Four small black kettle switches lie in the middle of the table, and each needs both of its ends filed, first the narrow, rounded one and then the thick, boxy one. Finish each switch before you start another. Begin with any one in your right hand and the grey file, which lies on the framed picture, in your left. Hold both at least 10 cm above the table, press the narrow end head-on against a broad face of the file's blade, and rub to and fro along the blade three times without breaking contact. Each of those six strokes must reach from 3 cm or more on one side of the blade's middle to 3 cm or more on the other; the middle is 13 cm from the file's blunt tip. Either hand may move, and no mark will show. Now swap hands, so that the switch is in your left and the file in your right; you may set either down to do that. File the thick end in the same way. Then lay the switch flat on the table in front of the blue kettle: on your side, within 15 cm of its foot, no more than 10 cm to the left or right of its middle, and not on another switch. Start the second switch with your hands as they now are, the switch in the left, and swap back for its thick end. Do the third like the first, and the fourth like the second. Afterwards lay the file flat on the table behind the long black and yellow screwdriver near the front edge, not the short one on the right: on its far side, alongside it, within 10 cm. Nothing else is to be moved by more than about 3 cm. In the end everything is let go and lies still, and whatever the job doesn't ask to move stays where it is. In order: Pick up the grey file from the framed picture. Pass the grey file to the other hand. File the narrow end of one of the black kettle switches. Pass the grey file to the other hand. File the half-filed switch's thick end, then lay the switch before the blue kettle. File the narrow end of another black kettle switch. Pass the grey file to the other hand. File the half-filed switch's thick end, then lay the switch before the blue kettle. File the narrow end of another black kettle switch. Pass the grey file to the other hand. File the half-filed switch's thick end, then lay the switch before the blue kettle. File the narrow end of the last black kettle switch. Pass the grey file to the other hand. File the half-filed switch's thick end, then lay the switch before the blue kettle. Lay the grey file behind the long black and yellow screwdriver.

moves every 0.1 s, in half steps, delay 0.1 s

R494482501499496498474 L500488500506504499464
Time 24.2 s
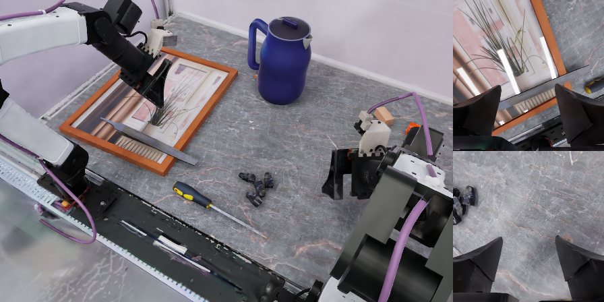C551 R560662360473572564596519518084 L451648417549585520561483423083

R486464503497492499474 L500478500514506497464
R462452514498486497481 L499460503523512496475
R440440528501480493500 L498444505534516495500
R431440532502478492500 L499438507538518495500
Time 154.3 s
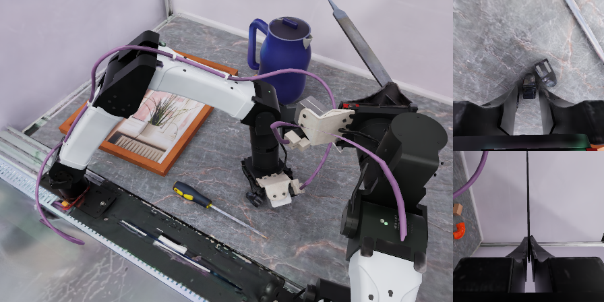C551 R558587359508499600501400499004 L515675363510594468405500470031

L484488500501492502500
L484488500
L487488501
L487488501
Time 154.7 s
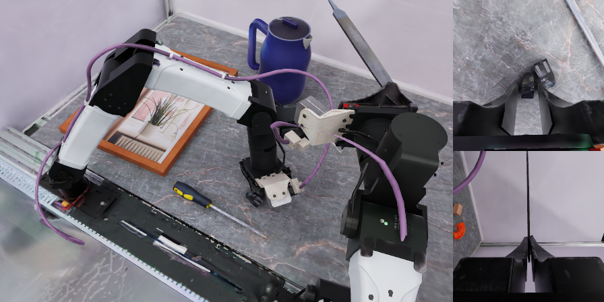C551 R558587359508499600501400499004 L515674363511594468406500467030

L487488501
L488488500
L491488500
L496488500
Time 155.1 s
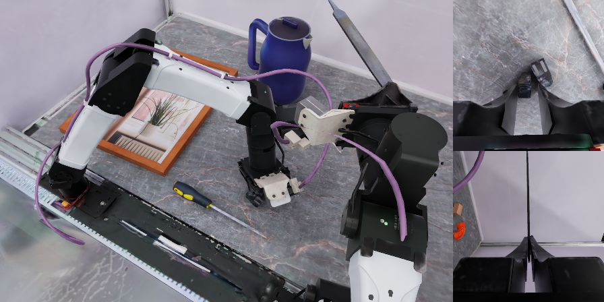C551 R558587359508499600501400499004 L513674363510594468406499466030

L501490502
L505490502
L513490502501502493500
L515492503501502493500
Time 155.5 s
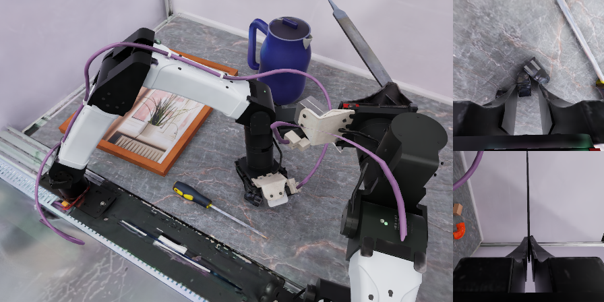C551 R558587359508499600501400499004 L511674363508595468406496466030

L515492503501502493500
L513496502502502495500
L513496502
L510496501
L510496501
L510496501
L510496501
L510496501
L509496500
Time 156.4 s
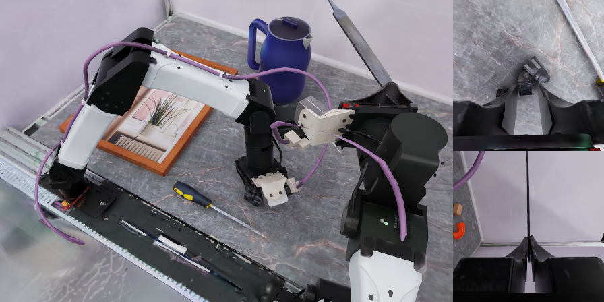C551 R558587359508499600501400499004 L511674363508595469406497466030

L509496500
L507498501
hold
hold
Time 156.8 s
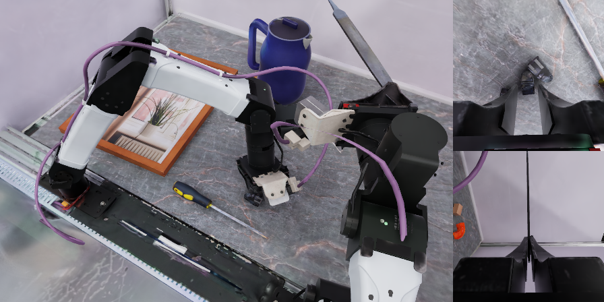C551 R558587359508499600501400499004 L513673363510595469406498466030

hold
hold
L497502499498500501469
L497502499498500501469
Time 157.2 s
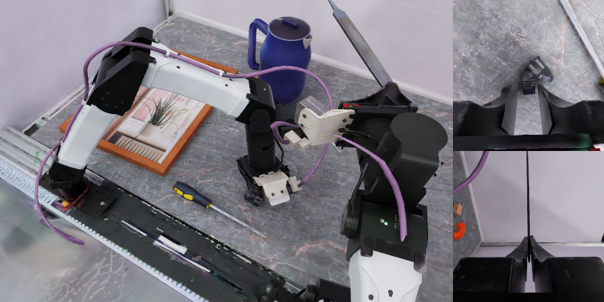C551 R558587359508499600501400499004 L513673363510595469406499466025

L497502499500500500481
L497502499500500500482
L497502499500500500482
L497502499
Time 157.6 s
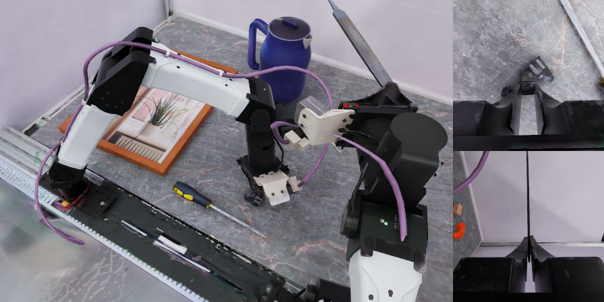C551 R558587359508499600501400499004 L513673363510595469406499466018

L496502500
L496502500
L496502500
L496502500
L496502500
L496502500
L496502500
L496502500
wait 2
L502480499500500496490
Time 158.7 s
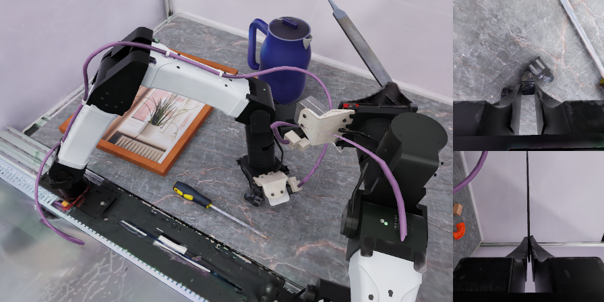C551 R558587359508499600501400499004 L513673363510594469406499466018

L506460499500500491490
L509430504500496479490
L512408509501490472490
L509422509502490474490
L512436521501478472490
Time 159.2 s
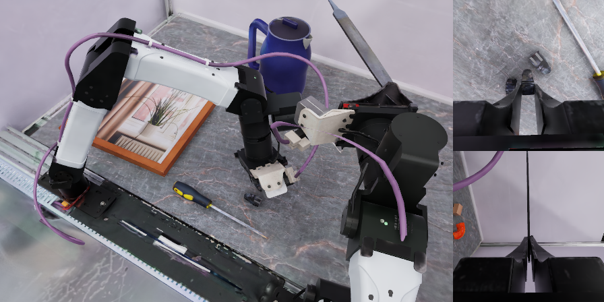C551 R558587359508499600501400499004 L513664363519593469406508466018

L506460531501466472490
L498472542498456471490
L505464550498450464490
L517448552496448456490
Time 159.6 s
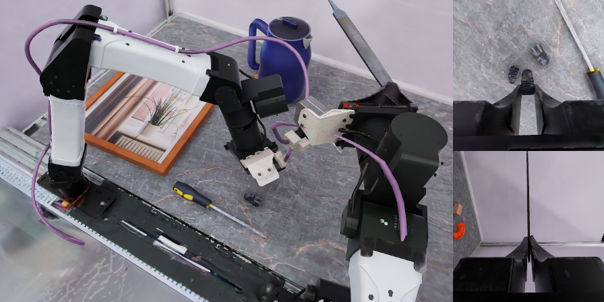C551 R558587359508499600501400499004 L510657365533590473412519457018

L525444553495446455490
L525446550493448454490
L525448553490448453490
R478504505 L522450552488448454490
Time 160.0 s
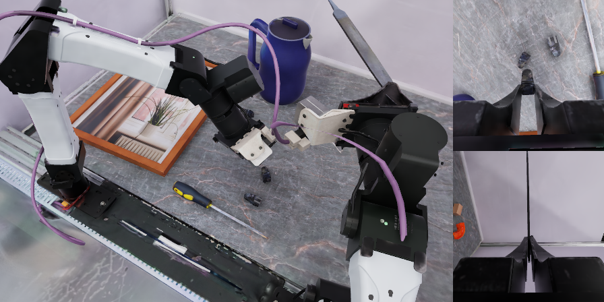C551 R558587359508499600501400499004 L508650371554582481428533440018

R457506510500498500496 L523446554487450452490
R432512517500496500496 L527446549485454453490
R423516518498496501496 L527448545486460455490
R427520517500502500496 L528452542487464459490
